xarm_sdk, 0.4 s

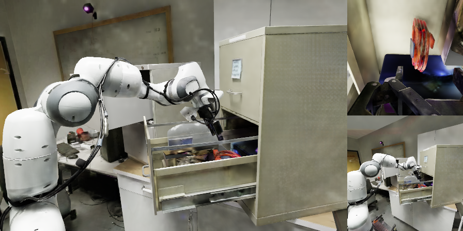R 635 -258 348, 25 -27 -93, 72 69 0, 70. Camera -174 -568 662, 81 54 -24, 54 -84 -6
arm.set_servo_cartesian([634.6, -258.2, 348.3, -179.8, 21.6, 133.9])
arm.set_gripper_position(711)

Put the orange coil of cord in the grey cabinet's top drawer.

arm.set_servo_cartesian([643.3, -269.5, 315.5, -179.4, 21.9, 134.1])
arm.set_gripper_position(716)
